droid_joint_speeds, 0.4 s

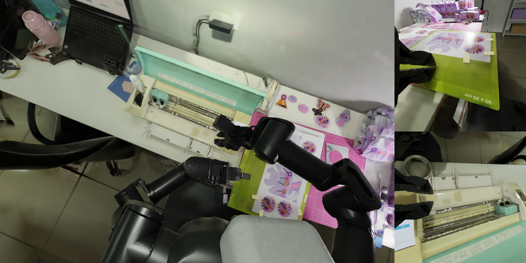R joints -68 -14 80 -97 -58 69 9, 382 129 131, 5 44 -90, 99 -13 -1, 16. L joints 1 22 -33 -100 -80 -39 -36, 281 -78 17, 17 -70 -70, -16 68 -72, 0. Camera 167 146 1051, 22 8 -97, 36 -93 0

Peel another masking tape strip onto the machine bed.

[0.05, 0.36, 0.28, 0.57, 0.33, -0.47, 0.28, 0.87, 0.00, 0.00, 0.00, 0.00, 0.00, 0.00, 0.00, 1.00]
